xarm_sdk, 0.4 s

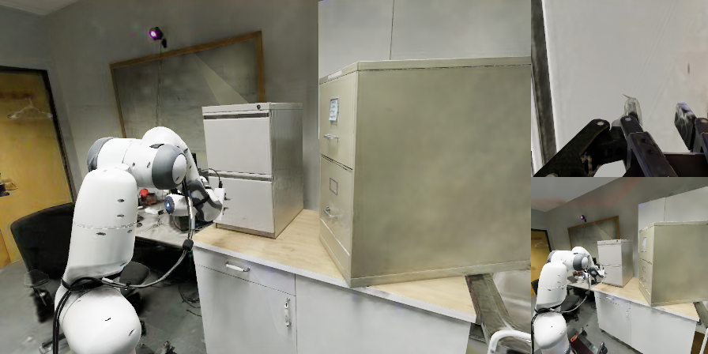R 701 259 221, 95 4 -31, -31 -3 -95, 39. Camera -173 -551 640, 81 54 -24, 54 -84 -5
arm.set_servo_cartesian([700.9, 258.6, 220.7, -108.1, -0.6, -87.2])
arm.set_gripper_position(378)

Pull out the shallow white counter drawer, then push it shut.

arm.set_servo_cartesian([643.3, 232.9, 165.0, -107.6, -2.3, -91.0])
arm.set_gripper_position(379)
